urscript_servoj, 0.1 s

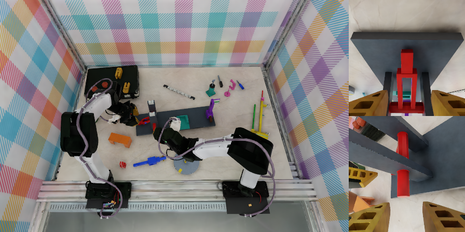R joints 64 100 46 21 22 65, 253 78 92, 68 54 -50, 9 -74 -67, 31. L joints -4 102 70 -50 31 -104, 337 196 76, 6 -52 -85, 99 13 -1, 41. Camera -163 1 960, 50 1 -87, -1 -100 -1
servoj([1.1223, 1.7446, 0.8101, 0.3656, 0.3788, 1.1312]) # right
rq_move(169) # right
servoj([-0.0691, 1.7884, 1.2193, -0.8800, 0.5363, -1.8104]) # left
rq_move(141) # left

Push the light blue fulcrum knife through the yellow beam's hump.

rq_move(166) # right
servoj([-0.0638, 1.7609, 1.2301, -0.9184, 0.5369, -1.7965]) # left
rq_move(139) # left
